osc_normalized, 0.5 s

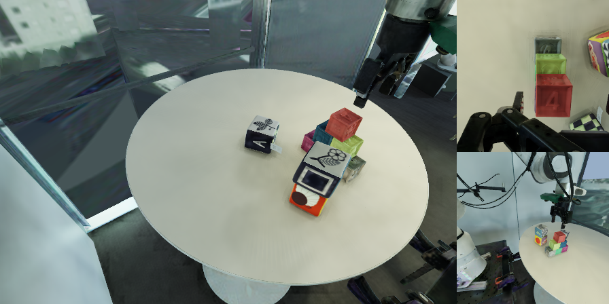R 515 -51 232, -1 0 -100, -1 100 0, 87. Camera 319 455 523, 58 -39 -71, -56 -83 0

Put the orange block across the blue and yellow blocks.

done
